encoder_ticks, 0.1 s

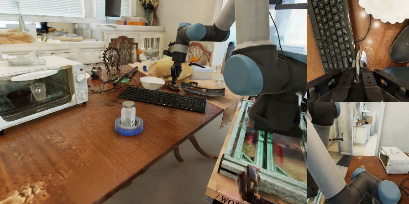R joints -236 -67 118 -130 -79 -47, 412 -283 85, 5 26 -96, -16 -95 -27, 6. Camera 241 653 388, 26 -87 -42, -95 -31 6
-635,1285,3388,570,1151,1513,6

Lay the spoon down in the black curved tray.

-634,1201,3506,338,1030,1554,0
